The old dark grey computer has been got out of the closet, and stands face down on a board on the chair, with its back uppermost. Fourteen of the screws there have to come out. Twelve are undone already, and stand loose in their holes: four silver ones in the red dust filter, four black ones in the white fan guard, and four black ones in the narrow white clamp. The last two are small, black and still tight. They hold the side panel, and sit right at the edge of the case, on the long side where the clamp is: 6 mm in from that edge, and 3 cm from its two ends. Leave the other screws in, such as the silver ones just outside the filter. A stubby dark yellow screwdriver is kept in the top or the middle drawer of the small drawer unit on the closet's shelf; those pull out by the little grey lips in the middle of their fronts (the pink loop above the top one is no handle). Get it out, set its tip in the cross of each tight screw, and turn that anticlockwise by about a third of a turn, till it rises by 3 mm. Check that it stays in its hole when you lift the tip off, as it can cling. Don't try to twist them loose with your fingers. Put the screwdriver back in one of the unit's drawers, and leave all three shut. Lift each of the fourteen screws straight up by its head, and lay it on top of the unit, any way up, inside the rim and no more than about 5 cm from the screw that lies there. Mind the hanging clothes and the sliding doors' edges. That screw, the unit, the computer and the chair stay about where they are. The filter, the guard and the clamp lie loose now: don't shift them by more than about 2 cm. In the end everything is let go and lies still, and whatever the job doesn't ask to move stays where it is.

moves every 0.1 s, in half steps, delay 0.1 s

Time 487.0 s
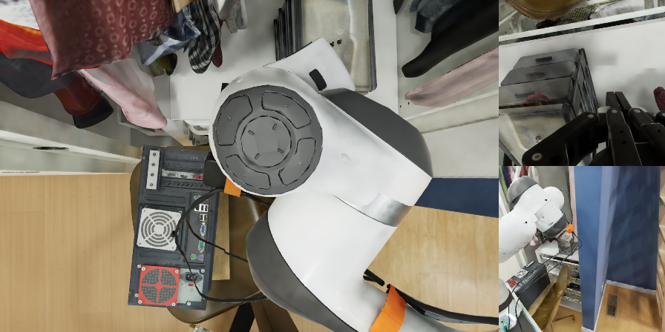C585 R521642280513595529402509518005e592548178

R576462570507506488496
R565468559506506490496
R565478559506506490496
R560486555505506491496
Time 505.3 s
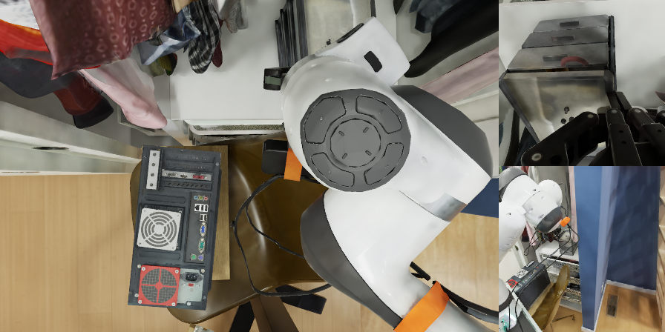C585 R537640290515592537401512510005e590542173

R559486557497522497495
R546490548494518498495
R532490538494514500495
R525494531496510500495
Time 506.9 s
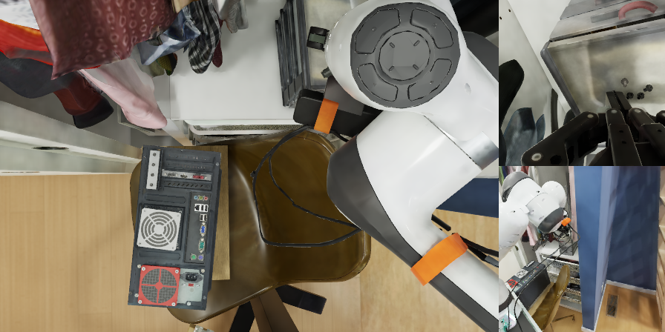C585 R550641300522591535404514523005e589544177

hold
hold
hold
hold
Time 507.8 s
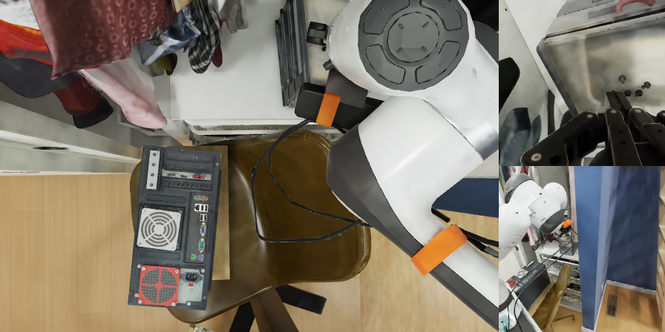C585 R550642301520592533403513522015e589545178

hold
hold
hold
hold
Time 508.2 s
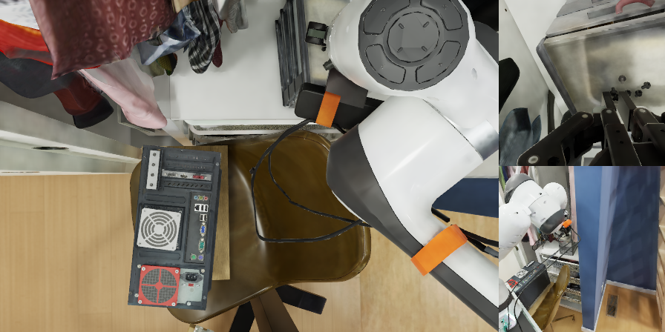C585 R550642301520592533403513522013e589545178

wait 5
R479486481
R458474465497498501500
R445468453
R440478438496498500500
R440490428494500500500
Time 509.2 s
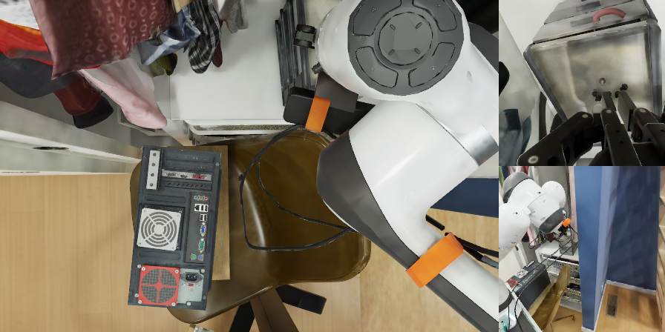C585 R542638297517593532403511520013e589543177

R438500421494502500500
R455502438
R457510439496502500500
R457518439496502500500
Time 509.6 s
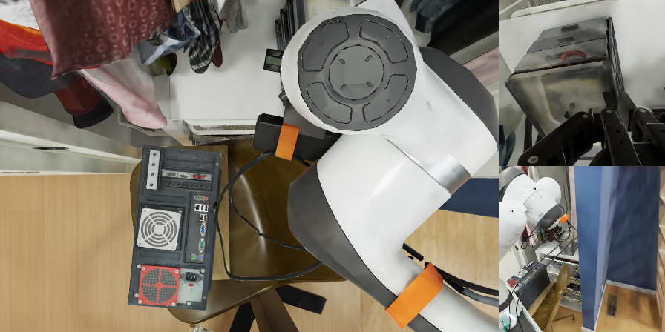C585 R533639288516595528402511518013e587541176

R449524433493502502500
R459518446
R456522447497504501500
R454526448497504501500
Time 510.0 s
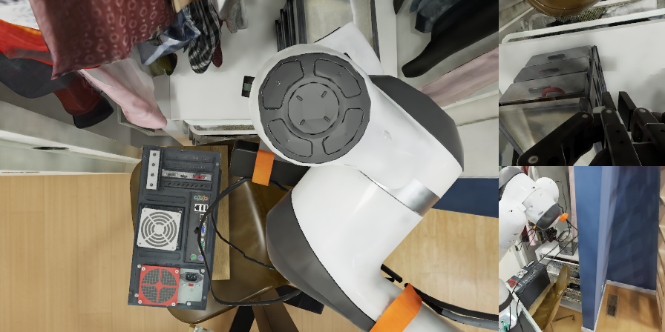C585 R526643279514596524402510516013e587540175

R445532442495502502500
R451524455
R448530457497502503500
R446536458499502504500
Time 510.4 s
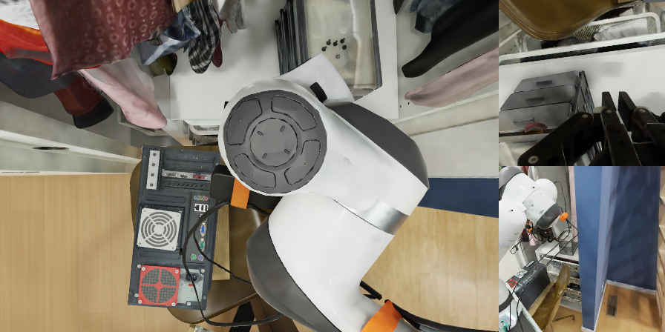C585 R519648271513597520402510515013e586540176

R439546453496502505500
R447538465498502506500
R442542467497502507500
R438546467499502508500
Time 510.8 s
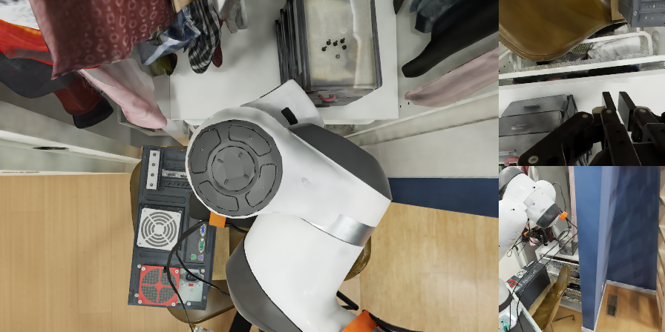C585 R513654264513598516402511514013e584541179

R429556462498500510500
R436546471498500510500
R434550472500498511500
R428552475499498513500
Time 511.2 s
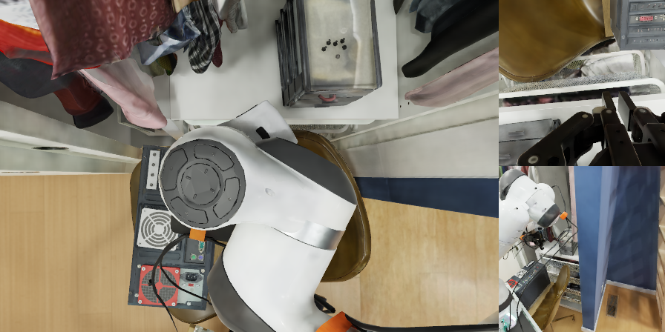C585 R507661257512599512401511514013e582543183

R422562470499498513500
R431552478500500511500
R428554476500500511500
R423558477499498513500
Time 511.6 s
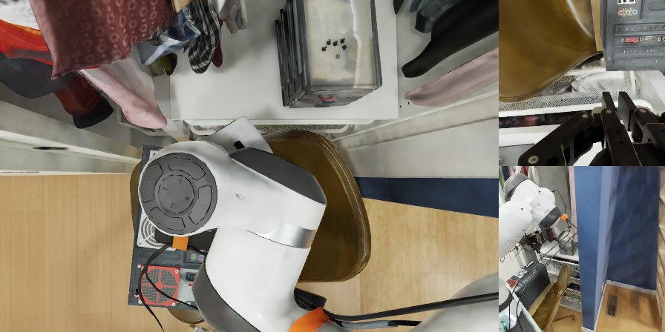C585 R499669251510599508401509513013e580546188

R417564477499498513500
R428554485501498513500
R423556490501500513500
R417558492499500513500
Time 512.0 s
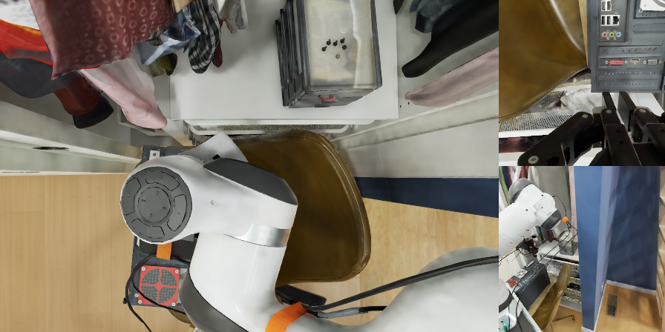C585 R492676246508600505401508511013e577551193

R410566489498500512500
R419556494499500513500e479568550
R412560496499498513500e474574552
R409564497498498512500
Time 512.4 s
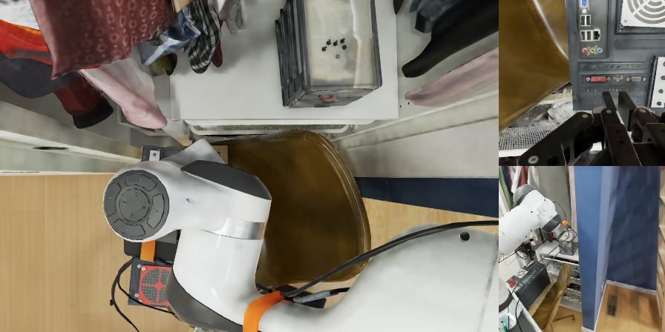C585 R484683243506600502401506510013e573557199

R403572495495500513500
R415562497498500512500
R415560504500500511500
R418554507501502509500
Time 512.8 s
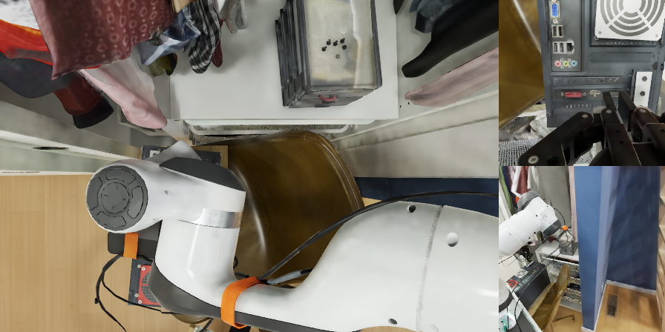C585 R475691242503600499400504509013e569565204

R421550510502502507500
R425548510502502507500
R435542507504502506500
R452542507504502506500
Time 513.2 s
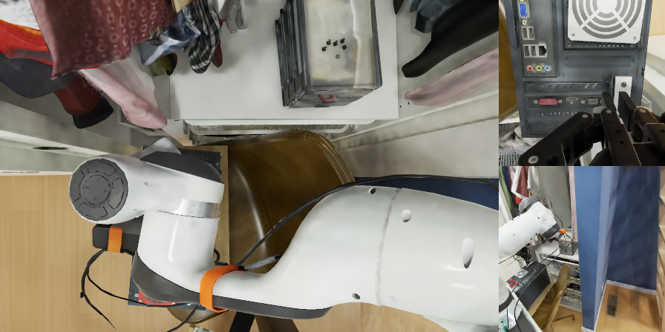C585 R468695243502600498400502509013e564570208

R467540509504502506500
R476540508
R478538507
R475532503
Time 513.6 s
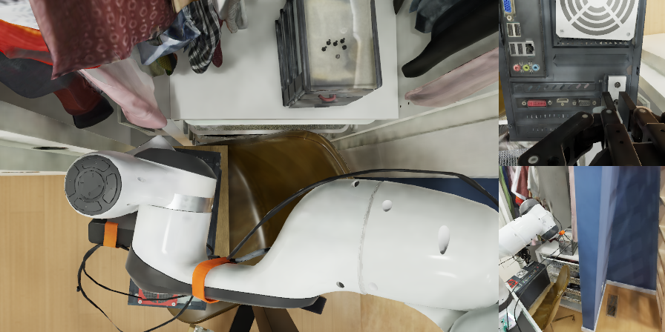C585 R467698244502600498400503509013e562573209

R472532500502500505500
R470532499504498506500
R471534497504498506500
R471530497504498506500
